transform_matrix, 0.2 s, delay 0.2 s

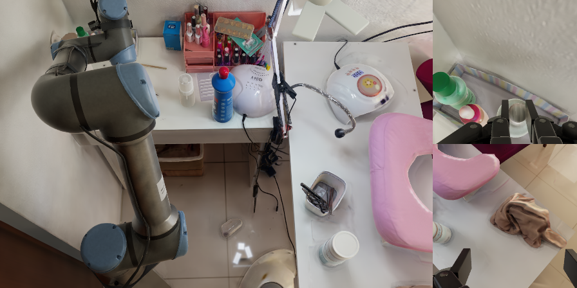R 379 -368 418, 47 -2 -88, -2 -100 1, 88. L 463 909 140, 14 57 -81, 97 -23 0, 18. Camera 67 -23 1240, 29 30 -91, 72 -70 0
right matrix: 0.881 -0.024 0.473 0.379 -0.016 -1.000 -0.021 -0.368 0.473 0.011 -0.881 0.418; gripper: 0.088
left matrix: 0.186 0.973 0.136 0.463 0.790 -0.230 0.568 0.909 0.584 0.002 -0.812 0.140; gripper: 0.018

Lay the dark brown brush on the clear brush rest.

left matrix: 0.178 0.975 0.132 0.457 0.802 -0.221 0.555 0.885 0.570 0.007 -0.821 0.172; gripper: 0.034
